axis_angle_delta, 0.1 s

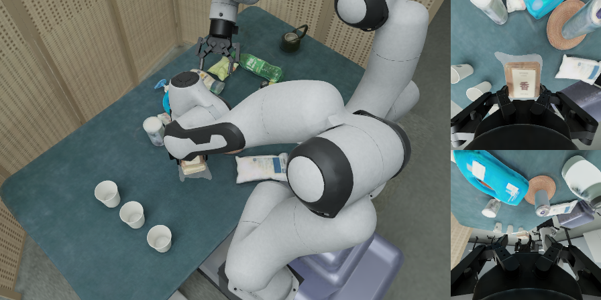R 480 -82 264, -40 62 -67, -85 -53 1, 85. L 330 171 172, -6 9 -99, -55 -83 -4, 66. Camera -111 491 1121, 35 -38 -86, -72 -70 1

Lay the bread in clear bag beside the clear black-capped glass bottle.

right position: 0.0 0.0 0.0; rotation: -0.87 -0.47 0.11 0.1
left position: 2.1 -4.6 2.6; rotation: -0.35 -0.02 -0.94 9.2; gripper: 6.6
